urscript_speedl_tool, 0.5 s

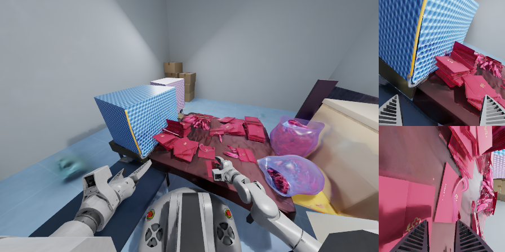R 208 609 505, -13 49 86, -9 -87 49, 40. L -234 427 314, 0 39 92, 94 -32 14, 119. Base. Camera 661, 1 53 85, 100 -2 0

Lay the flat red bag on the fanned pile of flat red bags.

speedl(in_tool([0.006, 0.000, 0.003, 0.00, 0.01, 0.01]), a=5) # right
rq_move(166) # right
speedl(in_tool([0.000, 0.000, 0.000, 0.00, 0.00, 0.00]), a=5) # left
rq_move(2) # left
set_base([0.000, 0.000, 0.000])
